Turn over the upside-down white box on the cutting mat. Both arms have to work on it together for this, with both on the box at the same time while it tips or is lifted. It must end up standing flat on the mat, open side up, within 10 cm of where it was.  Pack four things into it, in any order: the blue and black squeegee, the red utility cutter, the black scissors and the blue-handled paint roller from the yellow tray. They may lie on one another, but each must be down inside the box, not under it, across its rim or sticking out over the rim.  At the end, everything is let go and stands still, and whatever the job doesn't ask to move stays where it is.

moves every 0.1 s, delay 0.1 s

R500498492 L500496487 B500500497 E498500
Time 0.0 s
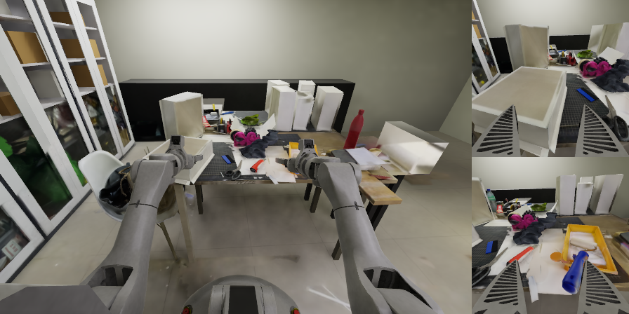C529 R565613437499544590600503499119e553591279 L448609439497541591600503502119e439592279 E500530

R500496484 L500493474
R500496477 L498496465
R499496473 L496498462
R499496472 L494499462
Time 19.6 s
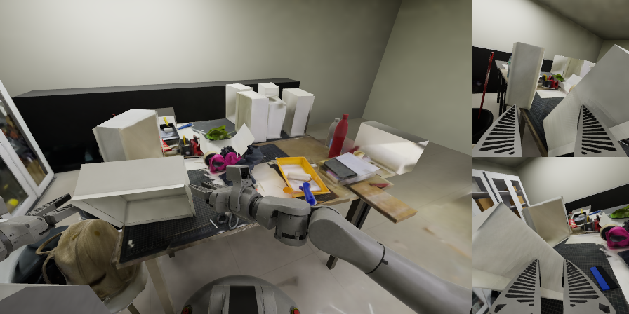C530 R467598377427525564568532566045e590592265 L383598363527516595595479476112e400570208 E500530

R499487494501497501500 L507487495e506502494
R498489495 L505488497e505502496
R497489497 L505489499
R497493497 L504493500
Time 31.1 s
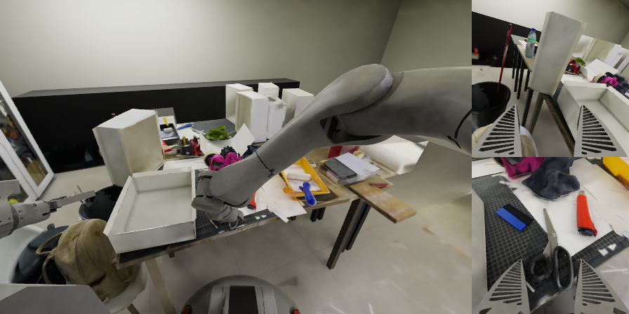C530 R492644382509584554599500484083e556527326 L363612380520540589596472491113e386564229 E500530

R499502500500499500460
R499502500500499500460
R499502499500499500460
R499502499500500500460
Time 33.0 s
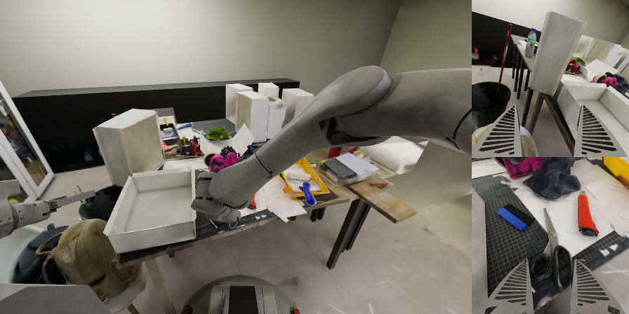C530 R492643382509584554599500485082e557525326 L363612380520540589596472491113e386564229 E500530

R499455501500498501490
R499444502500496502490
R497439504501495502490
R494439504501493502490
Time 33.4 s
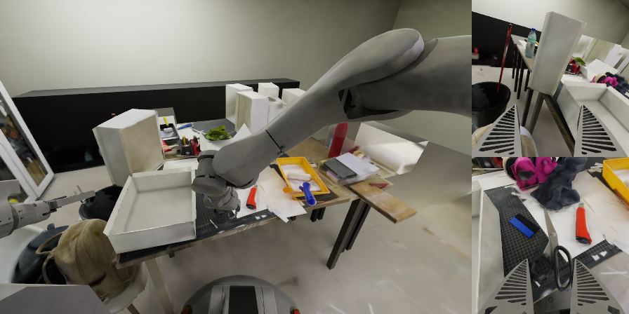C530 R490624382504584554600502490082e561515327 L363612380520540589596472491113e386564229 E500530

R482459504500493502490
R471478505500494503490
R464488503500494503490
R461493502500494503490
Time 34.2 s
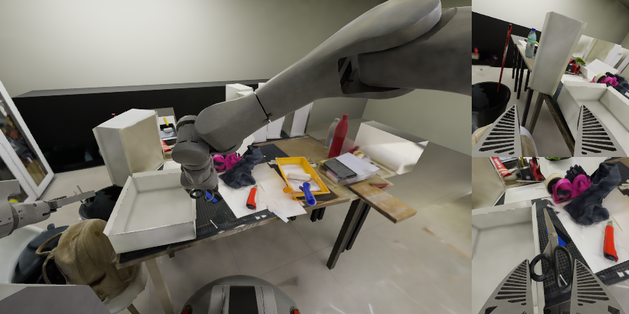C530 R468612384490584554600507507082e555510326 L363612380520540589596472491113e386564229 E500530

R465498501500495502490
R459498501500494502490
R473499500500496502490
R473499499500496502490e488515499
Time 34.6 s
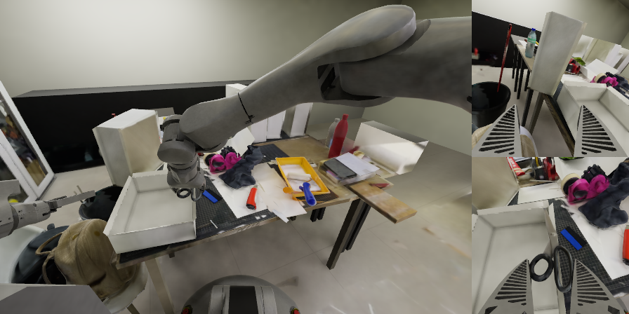C530 R457612385486584553599509512082e549513325 L363612380520540589596472491113e386564229 E500530

R465498501500495502490e484519497
R463501500499494502490
R476501498499496501490
R476507499500497501490
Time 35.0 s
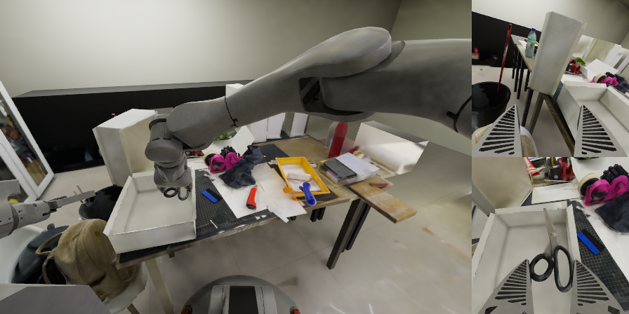C530 R444612386480583551597512519082e542519324 L363612380520540589596472491113e386564229 E500530

R470514500500496502490
R469518499500495502490e480529491
R484527498e487532492
R494536496
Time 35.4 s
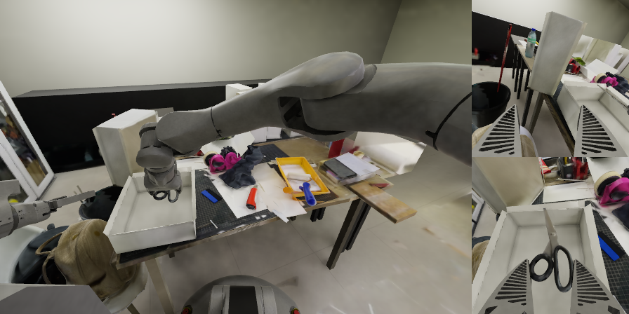C530 R434619387475582551596514524082e536527322 L363612380520540589596472491113e386564229 E500530

R497536497
R497524498
R497519499
R498518501
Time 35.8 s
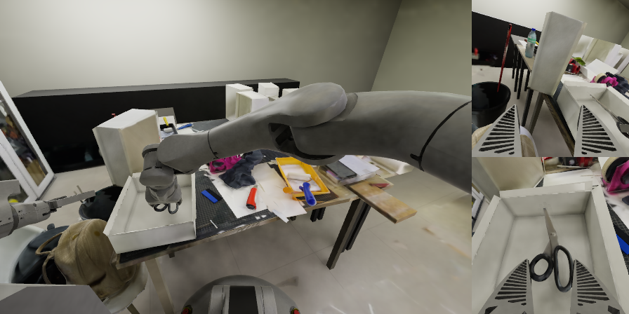C530 R434629386475583550596514525082e534535319 L363612380520540589596472491113e386564229 E500530

R499517501
R498514501e496517494
R498511501e497516494
R500510498
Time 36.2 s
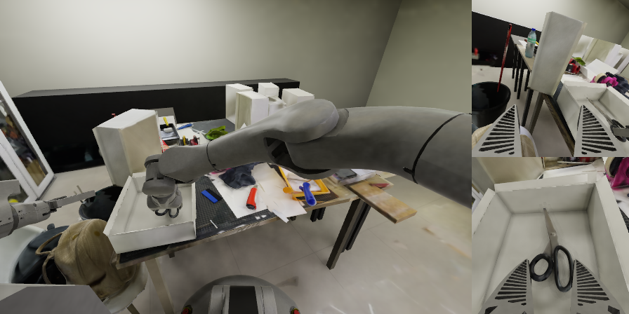C530 R433636386475582551596514525082e532540317 L363612380520540589596472491113e386564229 E500530

R501507500
R499506500
R499507500
R499507500
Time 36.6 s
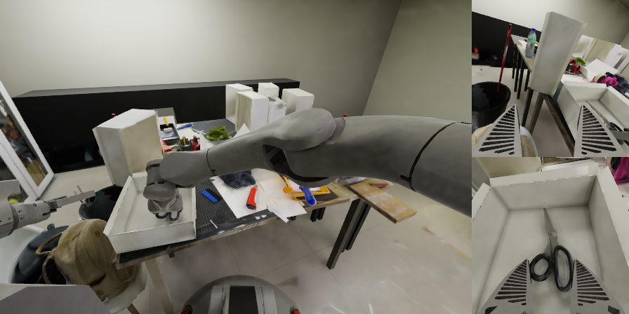C530 R433639386475583551596514524082e532543316 L363612380520540589596472491113e386564229 E500530

R499505500
R499502499500500500518
R500501500500500500518
R500500501500500500517e500505498
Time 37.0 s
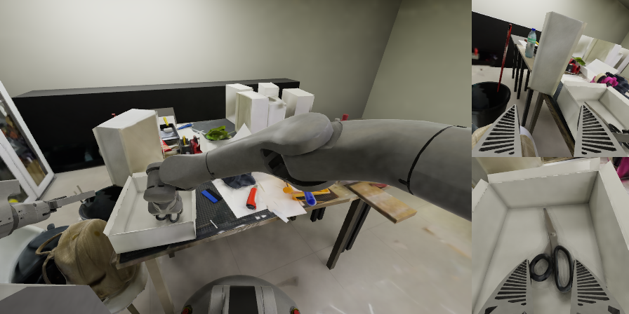C530 R433640386475583550596514524088e531544316 L363612380520540589596472491113e386564229 E500530

R500500501500500500505
R502501500
R502500501
R502499501
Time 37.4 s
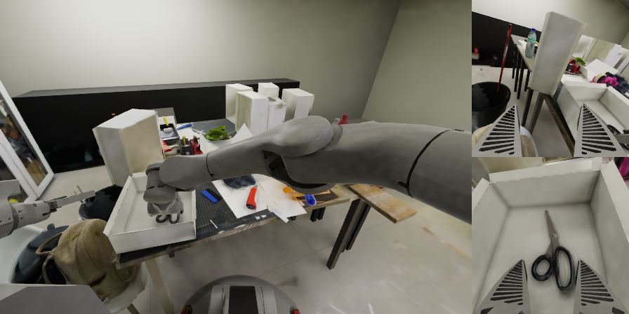C530 R433641386475583550596514525098e531545315 L363612380520540589596472491113e386564229 E500530

R502499502
hold
hold
hold
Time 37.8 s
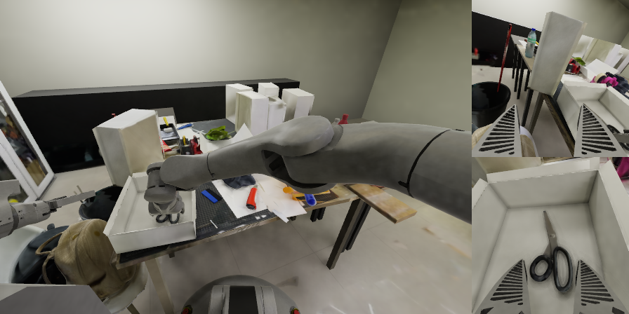C530 R433641386475583550596514524098e532545316 L363612380520540589596472491113e386564229 E500530

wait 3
R500487499
R500474500
R502457503
R503447504
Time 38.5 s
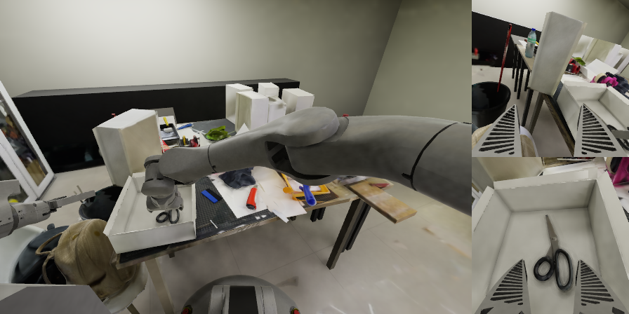C530 R433631386475583550596514524098e534539318 L363612380520540589596472491113e386564229 E500530

R512448511502497499496
R521454518503494499500
R529473523503493499489
R530490524503491499492
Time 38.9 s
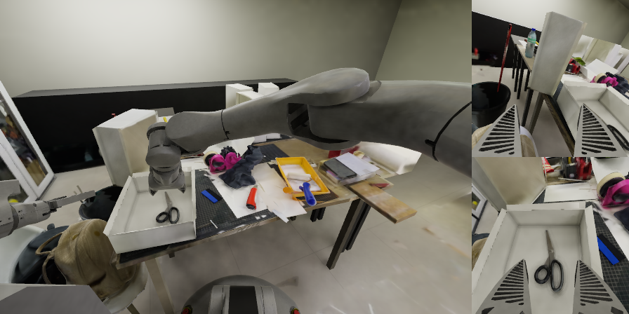C530 R439614391472582551594513531089e543528324 L363612380520540589596472491113e386564229 E500530

R532499524503491498500
R522500516502495499500
R521500515502494499492
R526501518503491499492
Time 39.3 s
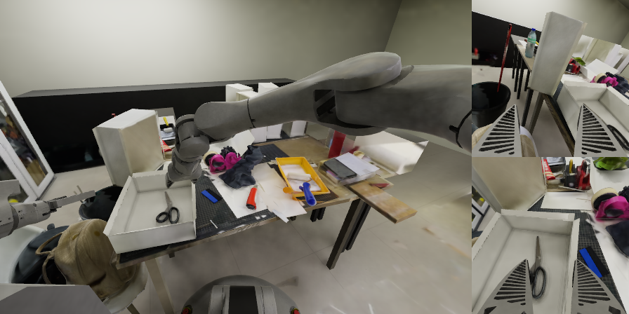C530 R449614398468580550590510542081e554524326 L363612380520540589596472491113e386564229 E500530

R532501523503491498500
R521501515502495499500
R521500515502495499492
R526502518502492499492
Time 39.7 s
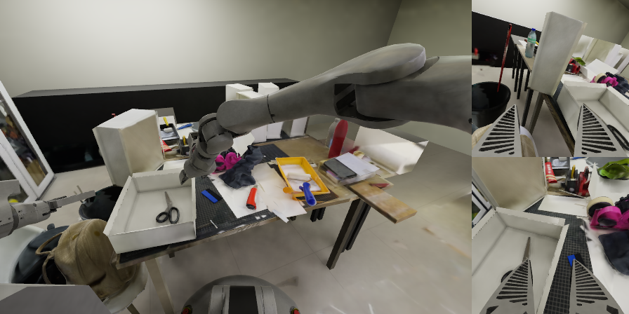C530 R458613405464579550585506552072e562522327 L363612380520540589596472491113e386564229 E500530

R532502522503491499500
R522501516502495499500
R518511513501495499496
R519522514502493499500
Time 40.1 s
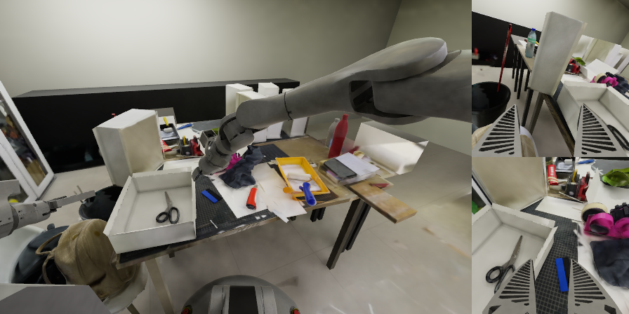C530 R466615411459577549579503561066e568521327 L363612380520540589596472491113e386564229 E500530

R523527514502494499500
R513517508501496500500
R506515504
R504517503501498500500
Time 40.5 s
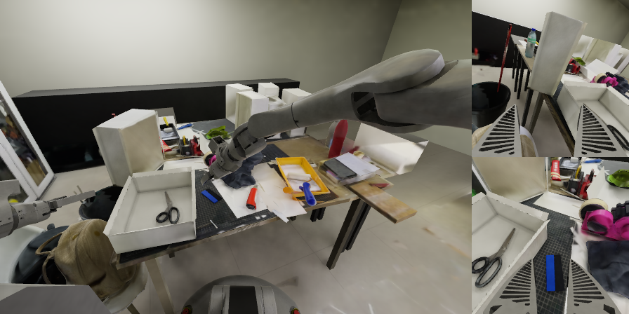C530 R472622415457577548575501566064e570525326 L363612380520540589596472491113e386564229 E500530

R503519502
R501516501e499515499
R501513501500498500500e500513499
R502512500
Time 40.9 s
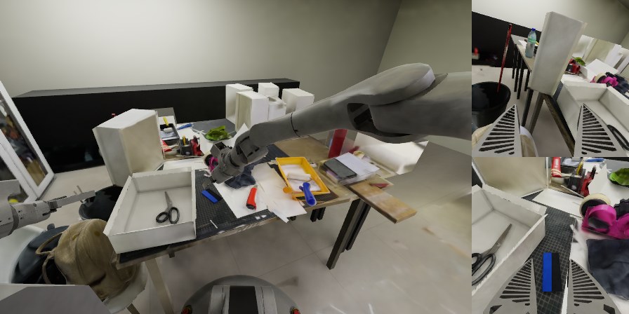C530 R473628416456576547573500568064e570529326 L363612380520540589596472491113e386564229 E500530

R502510500
R501509499
R501509499500499500500
R501509500
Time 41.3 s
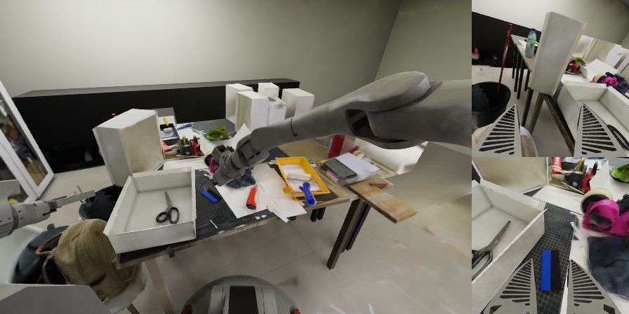C530 R474631416456577547573500568064e570531326 L363612380520540589596472491113e386564229 E500530

R500507500
R500504500
R500502500
hold
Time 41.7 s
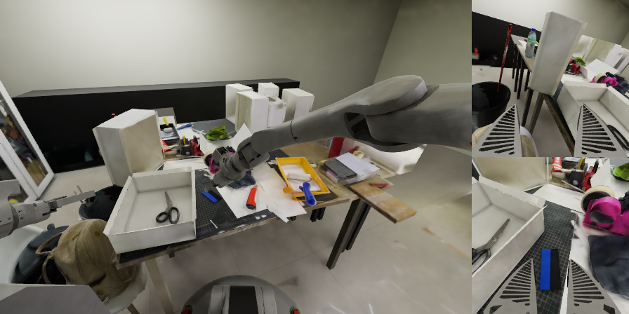C530 R474633416456577547573500568064e569532325 L363612380520540589596472491113e386564229 E500530

hold
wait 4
R496509503501499500500
R492515505
R493513502
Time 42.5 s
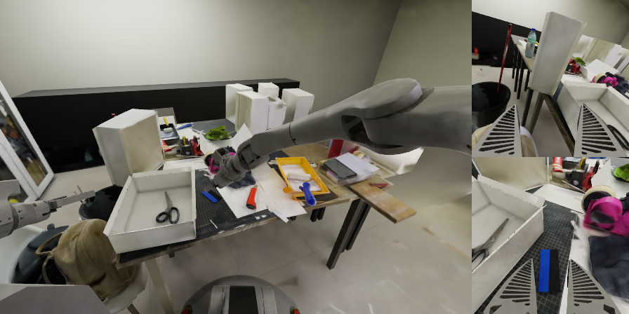C530 R473635418456576547572499569064e568533325 L363612380520540589596472491113e386564229 E500530

R495512500
R497512501500499500500
R497512500
R498510501
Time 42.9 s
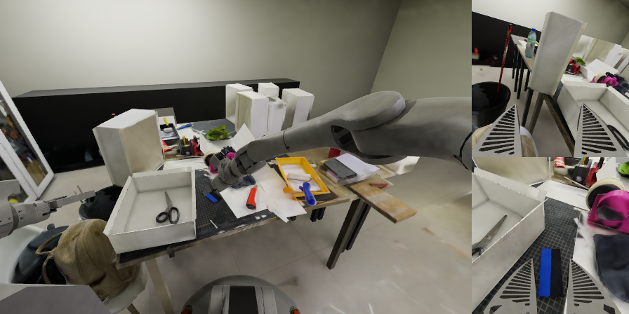C530 R472640418455576547572499570064e564538324 L363612380520540589596472491113e386564229 E500530

R498508500
R499506500
R499505500
R500506500
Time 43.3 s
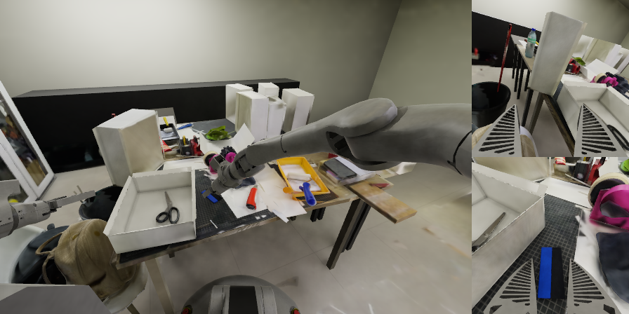C530 R471643419455576547572499570064e563540324 L363612380520540589596472491113e386564229 E500530

R500505500499500500495
R500504500499500500495
R500504499500500499494
R501504498
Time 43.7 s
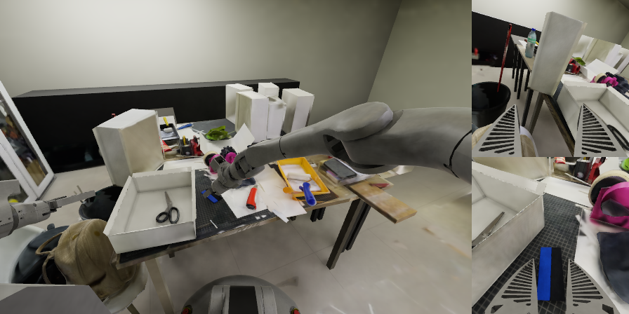C530 R471644419455576547572500570058e562542324 L363612380520540589596472491113e386564229 E500530

R501503499500500499494
R501502499500500500494
R502501500500500500494
R502501500500500500494
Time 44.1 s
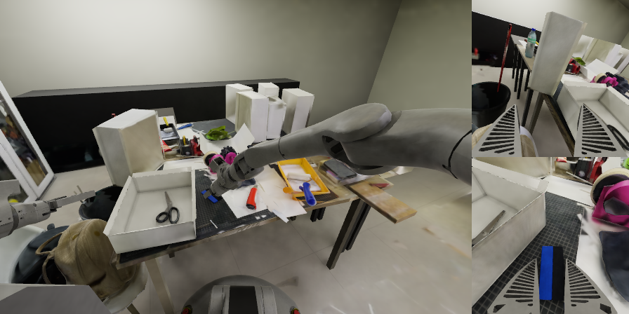C530 R471645419455576546571500570048e562542323 L363612380520540589596472491113e386564229 E500530

R502500500500500500495
R501500500
hold
hold
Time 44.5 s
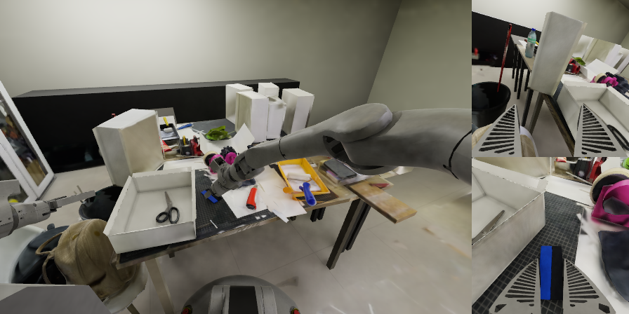C530 R471645419455576546571500570044e562542323 L363612380520540589596472491113e386564229 E500530

R501500500500500500495
R501500500500500500495
R500500500500500500495
R500500500500500500507
hold
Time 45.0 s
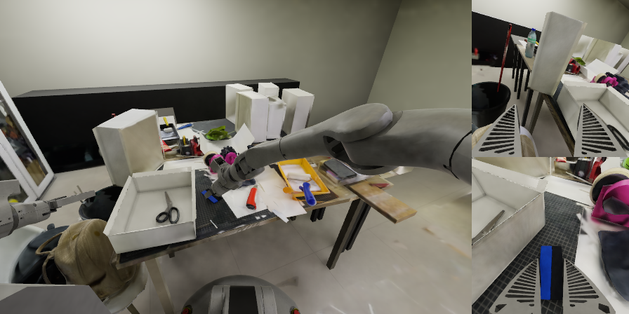C530 R471645419455576547571500570043e562542324 L363612380520540589596472491113e386564229 E500530

hold
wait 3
R500488500
R500475500
R500457502500502500500
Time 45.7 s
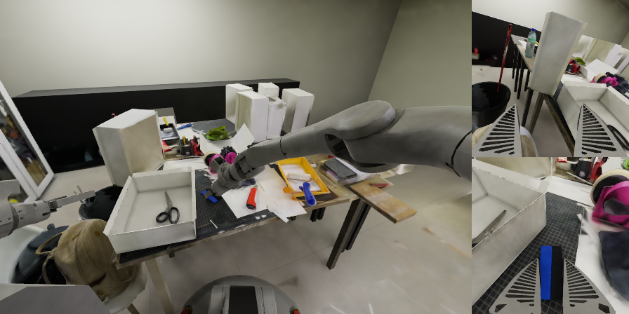C530 R471641418455577546571499570043e564538324 L363612380520540589596472491113e386564229 E500530

R498444502499502501500
R496439501499503502500
R496440502499504502500
R485457494499504502500e502486501
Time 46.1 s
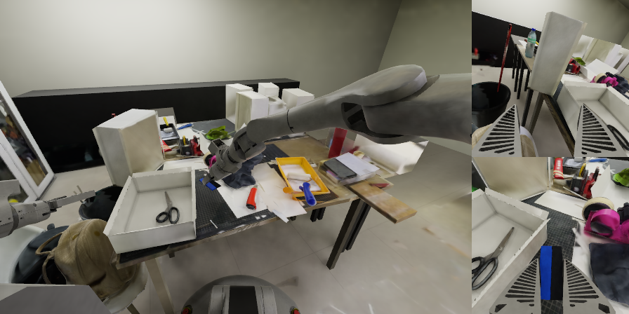C530 R470623417455577546573502568043e567528326 L363612380520540589596472491113e386564229 E500530

R476473488499504502500e495498501
R476488482498503502500
R472494481498503502500
R466497480499503502500
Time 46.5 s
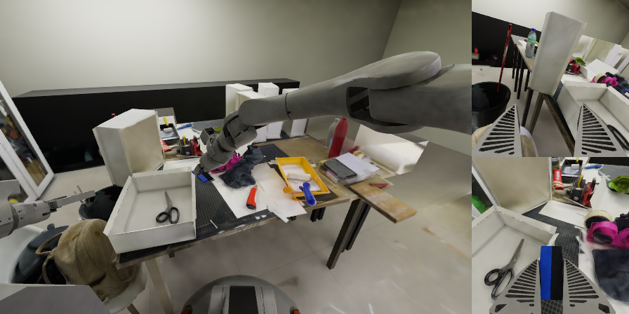C530 R462612413457576548578505563043e565525327 L363612380520540589596472491113e386564229 E500530

R463498479499503502500
R462499479498503503500
R463498479498502503500
R464498480499503502500
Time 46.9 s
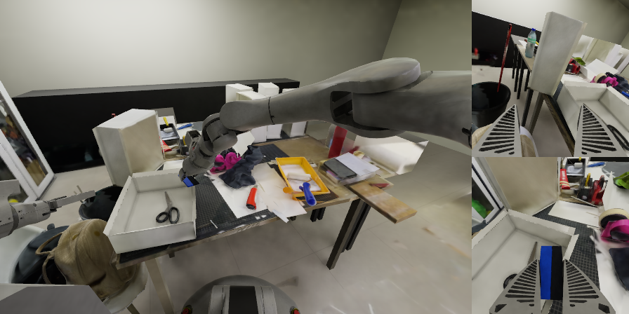C530 R448613405457576548580508560043e557527326 L363612380520540589596472491113e386564229 E500530

R464498481499503502500
R463498480499503503500e476515494
R464498480498503503500e476516493
R467508480498503502500
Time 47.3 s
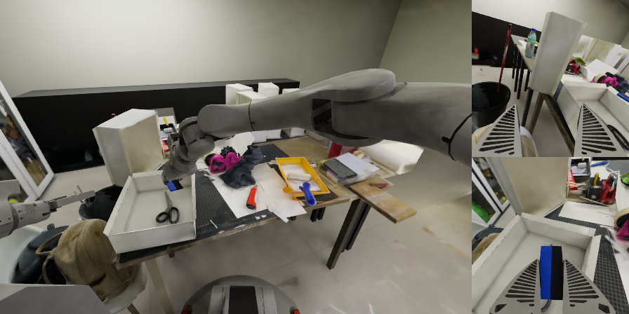C530 R436612399457576549582510557043e549531325 L363612380520540589596472491113e386564229 E500530

R469514480498503502500
R471514482498503502500
R482522489
R491531495
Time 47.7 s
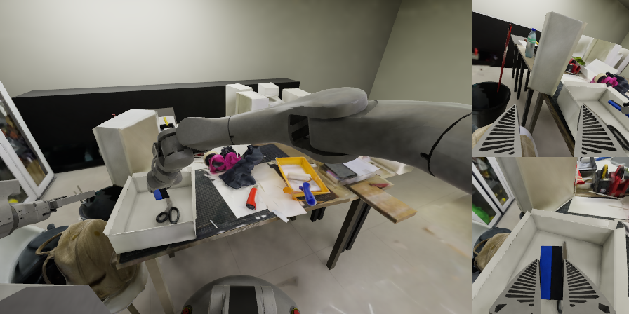C530 R425619392457576549584513553043e540538321 L363612380520540589596472491113e386564229 E500530

R496533497
R496521497e496520492
R496517498e496519492
R498520497
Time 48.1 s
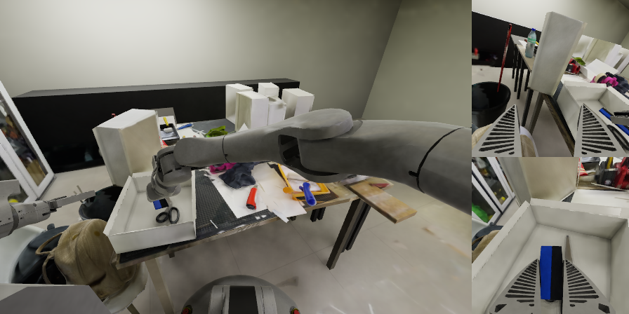C530 R425629393457576550584513553043e537545318 L363612380520540589596472491113e386564229 E500530

R497518496
R497514497
R498510498
R498508499
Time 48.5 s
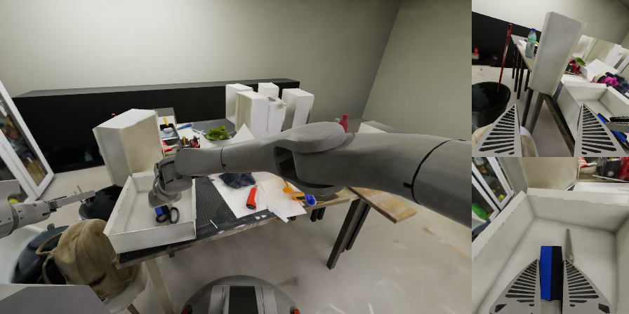C530 R424635392457576549584513553043e535549316 L363612380520540589596472491113e386564229 E500530

R498507499
R497506499
R497506500e498510494
R497506500e498511494
